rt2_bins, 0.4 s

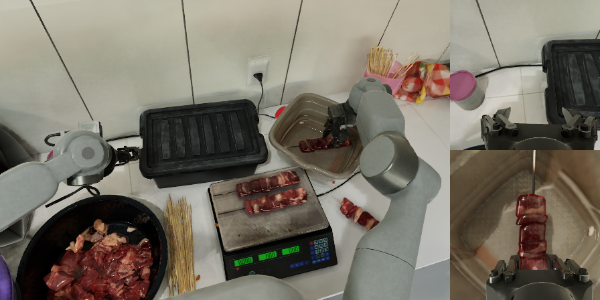R 630 -591 66, 20 2 -98, 98 -5 20, 43. L 624 102 253, 59 -7 -81, -12 -99 0, 88. Camera 72 -49 972, 56 -16 -81, -26 -96 0

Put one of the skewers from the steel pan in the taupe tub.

0 127 127 116 128 128 128 175 128 128 128 128 128 128 0
